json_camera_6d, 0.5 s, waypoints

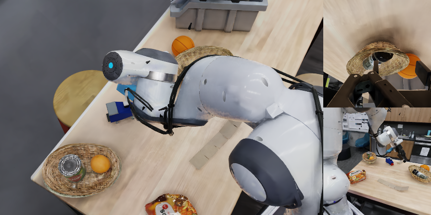R 24 -112 1073, 43 -4 90, -76 -55 34, 63. Camera 997, 0 -50 -87
{"arm": {"position": [0.024, -0.112, 1.073], "rotation": [-0.484, 0.835, 0.261, -0.765, -0.549, 0.338], "gripper": 0.063}}

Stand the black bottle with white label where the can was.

{"arm": {"position": [0.087, -0.169, 1.113], "rotation": [-0.737, 0.547, 0.397, -0.348, -0.811, 0.470], "gripper": 0.063}}
